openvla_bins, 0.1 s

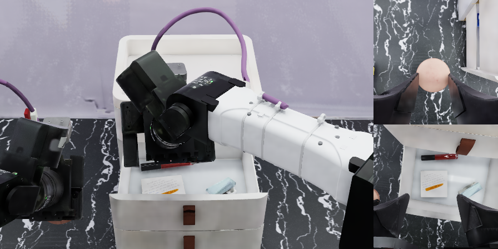R -35 54 817, -12 11 99, 99 -6 13, 90. L -215 137 818, -1 7 100, 100 0 1, 53. Camera 737, 1 -80 -60

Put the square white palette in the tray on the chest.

125 130 136 131 126 130 250 128 128 128 128 128 128 132
